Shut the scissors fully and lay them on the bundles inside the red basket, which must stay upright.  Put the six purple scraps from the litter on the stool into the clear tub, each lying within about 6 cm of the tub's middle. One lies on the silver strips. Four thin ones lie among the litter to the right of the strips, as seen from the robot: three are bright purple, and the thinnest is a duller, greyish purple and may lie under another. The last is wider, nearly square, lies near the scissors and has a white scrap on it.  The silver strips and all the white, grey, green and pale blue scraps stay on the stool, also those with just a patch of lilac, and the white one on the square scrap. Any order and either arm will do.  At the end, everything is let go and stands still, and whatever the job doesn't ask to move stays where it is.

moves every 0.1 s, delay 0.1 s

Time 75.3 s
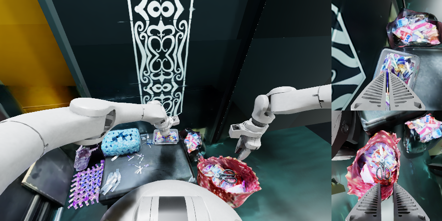C539 R600659352501600501514499599033e625530284 L507677409514588546532540414005e457547315 E500539

L501501500
hold
hold
hold
hold
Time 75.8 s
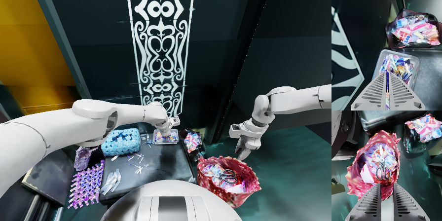C539 R600659352501600501514499599033e625530284 L507677409515587546532540414005e458548315 E500539

hold
hold
hold
L501500500500500500514
L501499500500500500509
L498491496
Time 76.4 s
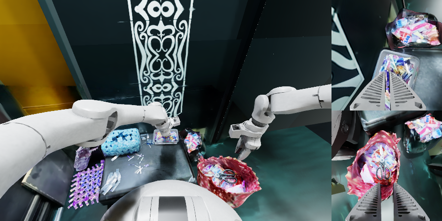C539 R600659352501600501514499599033e625530284 L507677409515587547532540414012e457547315 E500539

L495483492
L483477479494498501500
L475476467490496502500
L468481457486494504507
L464490450483493505507
